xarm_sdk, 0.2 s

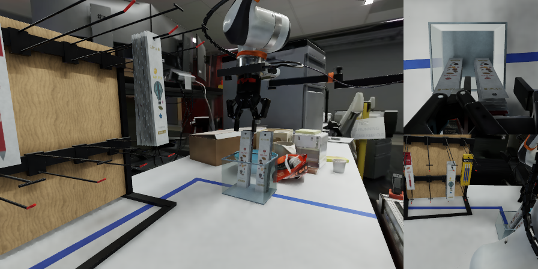R 426 -215 194, 1 18 -98, 100 -8 0, 53. Camera 191 398 267, 54 -83 -13, -84 -54 -2
arm.set_servo_cartesian([426.2, -214.6, 194.0, -179.9, -10.5, 85.6])
arm.set_gripper_position(522)

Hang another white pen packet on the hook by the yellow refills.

arm.set_servo_cartesian([429.8, -219.8, 183.6, -179.8, -10.7, 86.4])
arm.set_gripper_position(527)
